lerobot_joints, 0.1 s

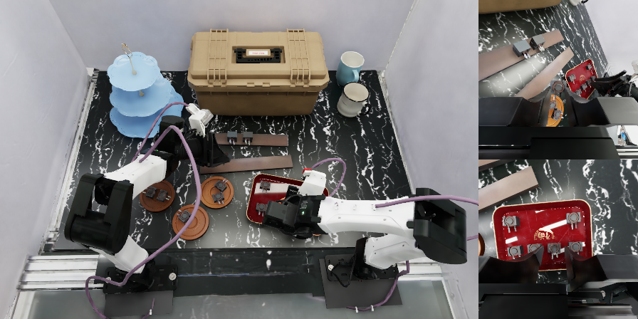R joints 70 79 41 -50 45 88, 164 -142 54, 68 -23 -70, -33 -94 -2, 47. L joints -17 92 47 7 42 -13, 324 74 106, 37 -82 -45, -58 -58 57, 31. Camera -164 50 946, 49 -3 -87, -5 -100 0
{"right_j1.pos": 70.4, "right_j2.pos": 78.7, "right_j3.pos": 40.9, "right_j4.pos": -49.8, "right_j5.pos": 45.4, "right_j6.pos": 87.6, "right_grip.pos": 52, "left_j1.pos": -17.1, "left_j2.pos": 91.7, "left_j3.pos": 46.7, "left_j4.pos": 7.4, "left_j5.pos": 41.9, "left_j6.pos": -13.0, "left_grip.pos": 34}

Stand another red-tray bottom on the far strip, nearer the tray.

{"right_j1.pos": 70.8, "right_j2.pos": 80.8, "right_j3.pos": 39.9, "right_j4.pos": -47.7, "right_j5.pos": 44.9, "right_j6.pos": 88.3, "right_grip.pos": 52, "left_j1.pos": -17.1, "left_j2.pos": 91.6, "left_j3.pos": 46.7, "left_j4.pos": 7.4, "left_j5.pos": 41.9, "left_j6.pos": -13.0, "left_grip.pos": 21}
